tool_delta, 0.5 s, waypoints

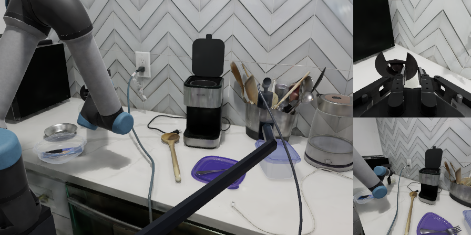R -343 392 1261, -30 37 88, 95 0 32, 24. Camera 544, 0 37 93, 100 0 0

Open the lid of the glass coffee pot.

R493495491501515500476
